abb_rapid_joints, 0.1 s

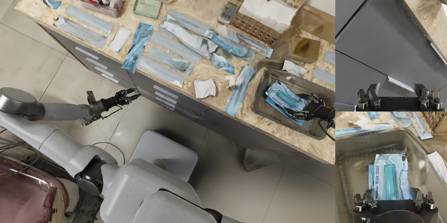R joints 79 36 -121 70 65 -5 -68, 575 -339 868, 27 49 -83, 95 -28 15, 71. L joints 105 14 0 -110 -131 -40 54, 357 295 657, 78 -61 -17, -33 -63 71, 70. Camera 202 57 1676, 13 5 -99, 45 -89 1
T_ROB_R: MoveAbsJ [78.6,36.1,-121.4,70.2,64.8,-4.6,-68.5], vmax, fine, tool0;
T_ROB_R: g_MoveTo 70.5;
T_ROB_L: MoveAbsJ [104.7,14.2,0.2,-109.8,-131.1,-40.1,54.2], vmax, fine, tool0;
T_ROB_L: g_MoveTo 69.5;

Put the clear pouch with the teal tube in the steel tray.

T_ROB_R: MoveAbsJ [77.9,36.0,-121.4,70.0,64.9,-4.2,-68.1], vmax, fine, tool0;
T_ROB_R: g_MoveTo 63.4;
T_ROB_L: MoveAbsJ [99.4,13.9,4.6,-110.5,-129.9,-39.9,53.3], vmax, fine, tool0;
T_ROB_L: g_MoveTo 70.4;
